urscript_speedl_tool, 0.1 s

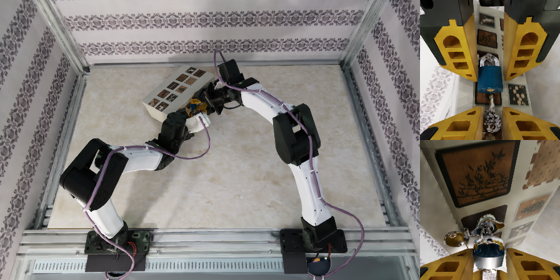R -70 839 613, -83 55 8, 48 78 -40, 23. L -96 836 573, 21 37 90, 45 78 -43, 12. Camera 953, -2 87 49, 100 2 0

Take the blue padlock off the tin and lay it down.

speedl(in_tool([0.000, 0.000, 0.000, 0.00, 0.00, 0.00]), a=5) # right
rq_move(255) # right
speedl(in_tool([0.008, -0.001, 0.013, 0.00, 0.00, 0.00]), a=5) # left
rq_move(255) # left
